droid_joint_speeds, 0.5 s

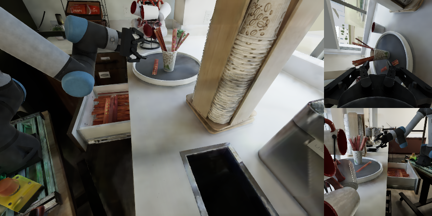R joints -200 -79 132 -207 -70 71, 611 11 183, 91 3 -40, -39 -18 -90, 53. Camera 271 -527 403, 47 56 -68, 78 -63 2

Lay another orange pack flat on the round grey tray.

[-0.15, 0.28, -0.29, -0.53, 0.36, -0.97, 0.37]
